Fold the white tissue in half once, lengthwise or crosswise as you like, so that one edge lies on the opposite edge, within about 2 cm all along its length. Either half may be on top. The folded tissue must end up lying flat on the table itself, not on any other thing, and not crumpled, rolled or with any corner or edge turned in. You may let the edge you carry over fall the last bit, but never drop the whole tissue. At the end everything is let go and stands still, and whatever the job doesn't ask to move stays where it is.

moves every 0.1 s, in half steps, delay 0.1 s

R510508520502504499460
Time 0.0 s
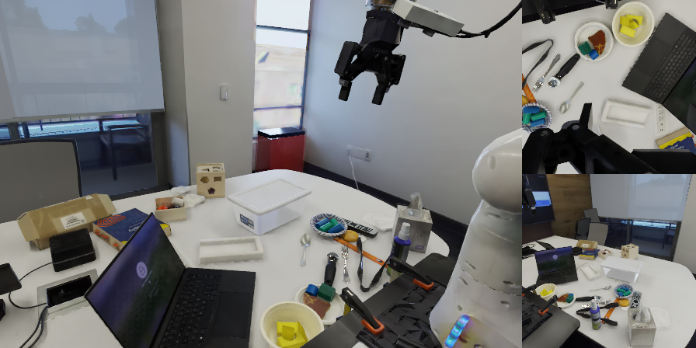C521 R552522407485599503411488457088e637471312

R518518538502508499460
R537534576504516500460
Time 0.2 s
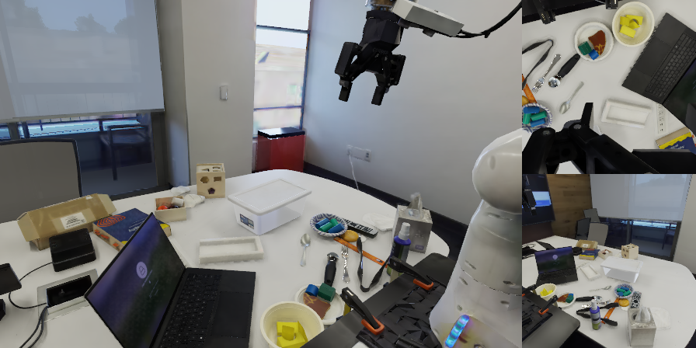C521 R553522408485599503410488457081e636471312

R553550608506522500460
R567566639508528499460
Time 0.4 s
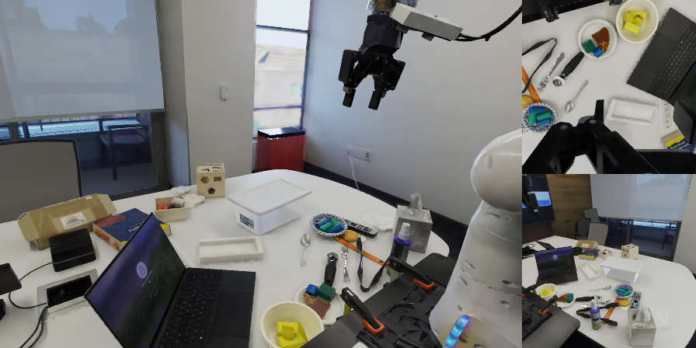C521 R555524412485599504409488461062e635470312

R575576654508530499466
R578582663510532498475
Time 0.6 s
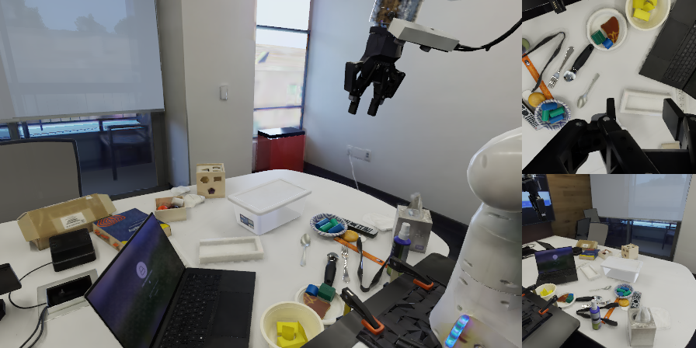C521 R560529422486599508406489468044e631468314

R581584666509532496484
R581586666509532496494
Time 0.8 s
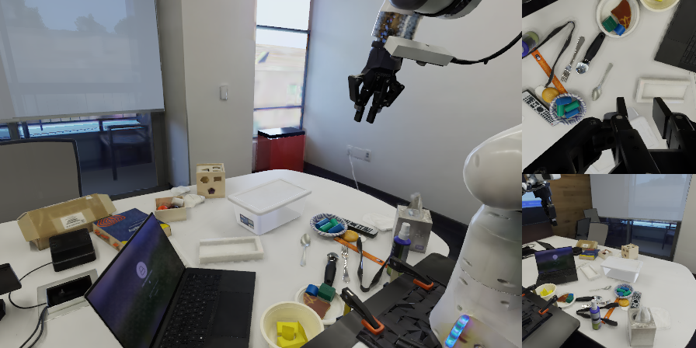C521 R566535433486598511403489476027e627464317

R581588666507532497500
R579590667507532497500
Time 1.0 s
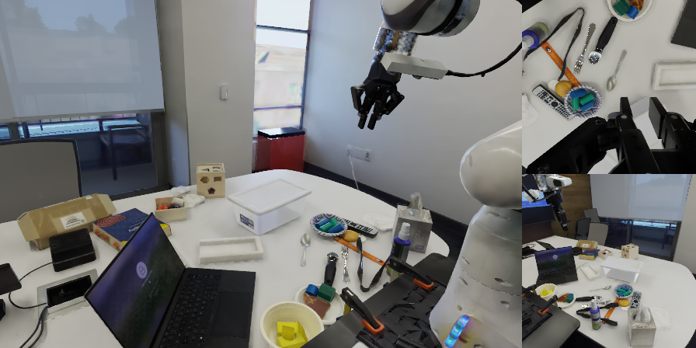C521 R572541445488598515402490485023e622459324

R580588669507532495500
R579588671509534495500
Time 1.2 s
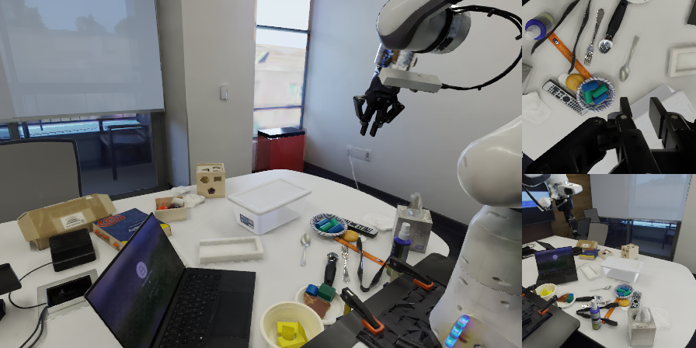C521 R577548456488598518401490493024e617455332

R580590673509534495500
R580596673509536495500
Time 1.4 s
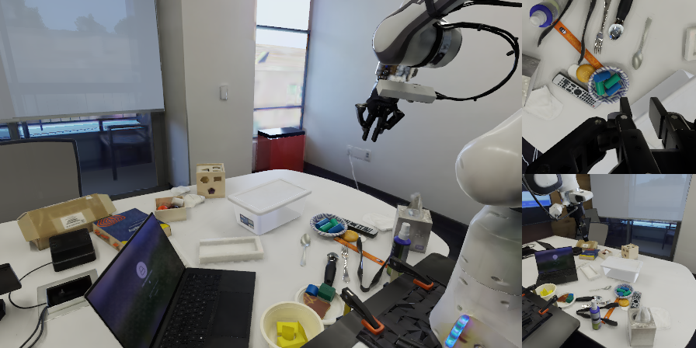C521 R583554467490597521401490501024e613452343

R580600673507536495500
R578604674507536495500
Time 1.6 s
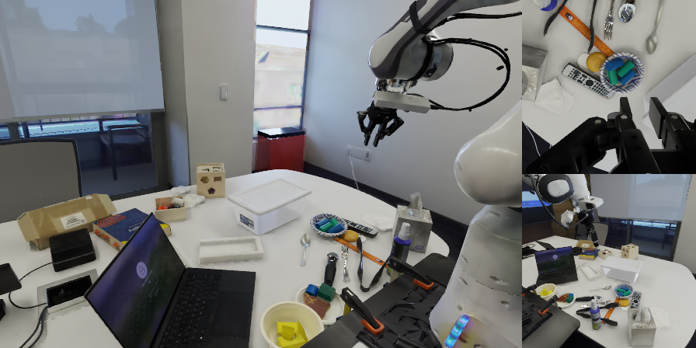C521 R589561478493597524401491509024e609451355

R573606673507536497500
R573610673509536496500
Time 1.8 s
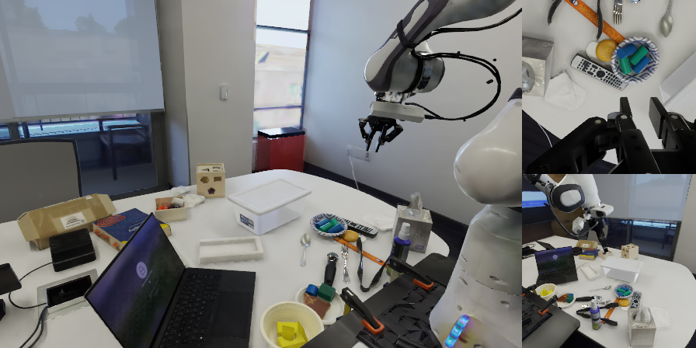C521 R595568488496596526402491517024e605452368

R573614671509538496500
R574620669509538496500
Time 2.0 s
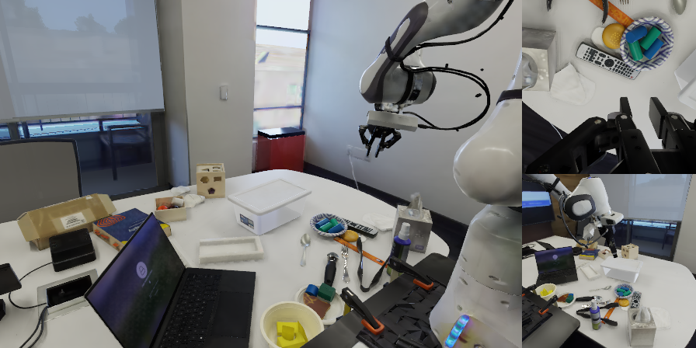C521 R600576499499596528404491526024e601455381

R573624667509538496500
R572630665511536496500
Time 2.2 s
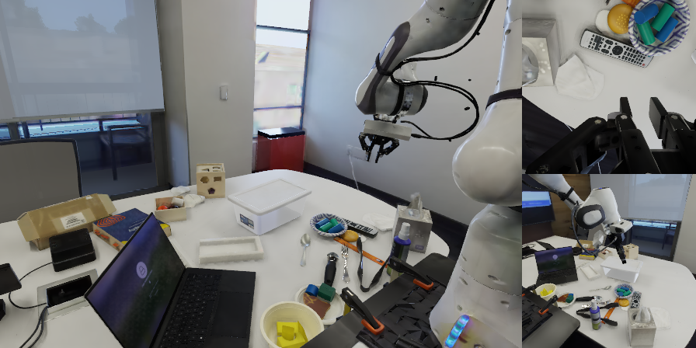C521 R606586512503595530407491537024e597462396

R569634662511536496500
R563642658512536498500
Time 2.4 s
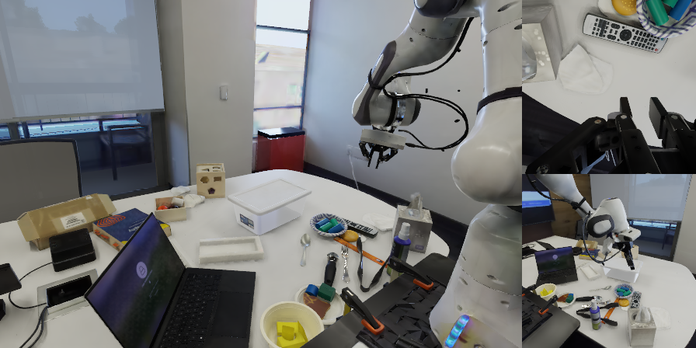C521 R611593519506595531410491543024e595468404

R559646653513536500500
R555654646513536500500
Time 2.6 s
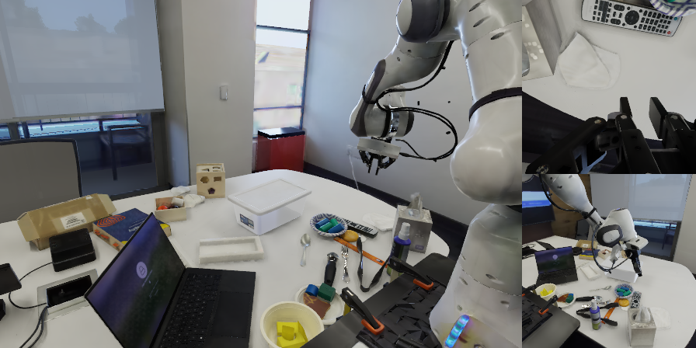C521 R615603528509594532414491551024e594478414

R553662640515536499500
R545656626515532499500
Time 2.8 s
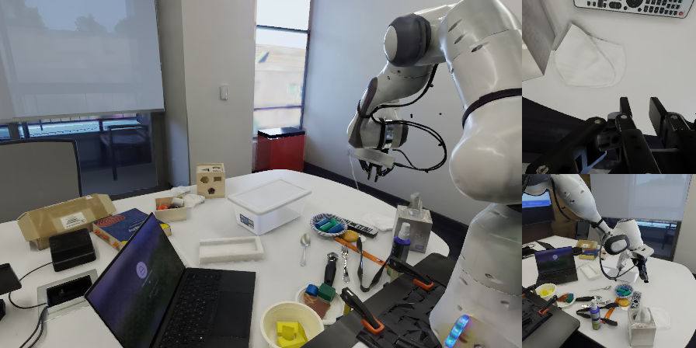C521 R619614537512594533419490558024e593489423

R539648611514530497500
R532626592512524498500
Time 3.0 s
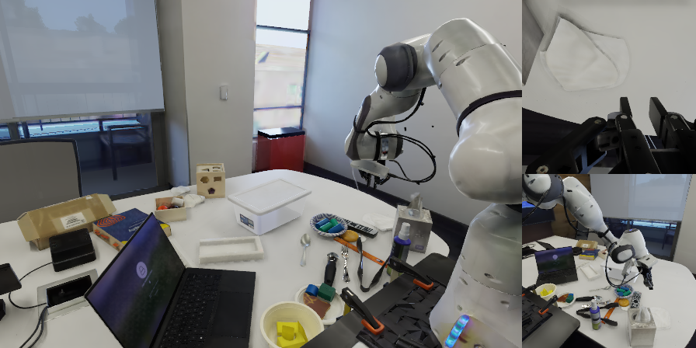C521 R623625543515593533424489565024e593501429

R525604578512520498500
R516576560510516498500
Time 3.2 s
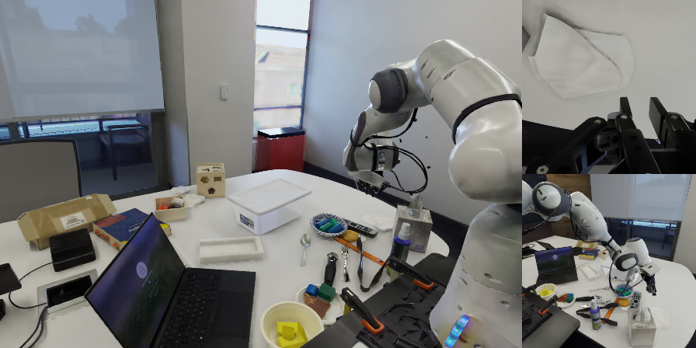C521 R625635548518592534428488569024e593513433

R511554547508512499500
R507530536506508500500
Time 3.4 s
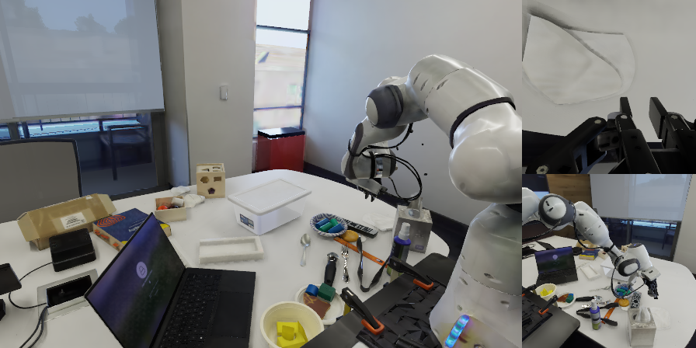C521 R626641551520591535431487571024e593521435

R505512526
R504502518
